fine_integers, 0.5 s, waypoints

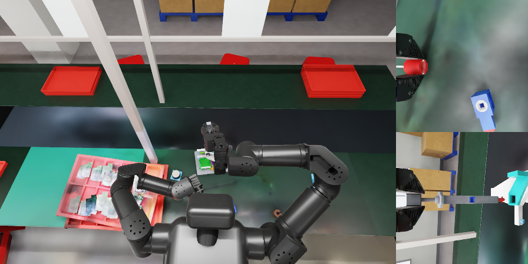R 479 -4 471, 87 14 -48, -15 99 0, 20. L 303 90 30, 22 12 -97, -49 87 0, 24. Camera -89 12 1319, 53 3 -85, 3 -100 -2
47899,-391,47071,-1597,20674,964,2003,30315,8971,2982,-7370,27936,919,2378

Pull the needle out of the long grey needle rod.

47902,-387,47069,-1604,20670,973,0,30368,9030,2223,-7397,27911,949,0
